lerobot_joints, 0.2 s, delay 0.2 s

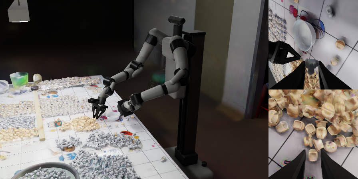R joints -26 -3 -31 -67 11 54 -7, 576 42 19, 44 32 -84, 59 -81 0, 24. L joints -28 49 -32 -81 -62 -64 -10, 444 178 89, 14 -72 -68, -22 64 -73, 20. Camera 887 1715 825, -31 -89 -34, -95 33 0
{"right_j1.pos": -25.7, "right_j2.pos": -3.1, "right_j3.pos": -30.6, "right_j4.pos": -67.1, "right_j5.pos": 11.2, "right_j6.pos": 53.8, "right_j7.pos": -7.0, "right_grip.pos": 26, "left_j1.pos": -28.3, "left_j2.pos": 49.3, "left_j3.pos": -32.0, "left_j4.pos": -80.8, "left_j5.pos": -61.9, "left_j6.pos": -64.4, "left_j7.pos": -10.0, "left_grip.pos": 22}

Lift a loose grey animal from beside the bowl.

{"right_j1.pos": -25.7, "right_j2.pos": -3.1, "right_j3.pos": -30.6, "right_j4.pos": -67.1, "right_j5.pos": 11.2, "right_j6.pos": 53.8, "right_j7.pos": -7.0, "right_grip.pos": 27, "left_j1.pos": -26.8, "left_j2.pos": 50.7, "left_j3.pos": -34.0, "left_j4.pos": -75.3, "left_j5.pos": -45.1, "left_j6.pos": -65.5, "left_j7.pos": -9.4, "left_grip.pos": 0}
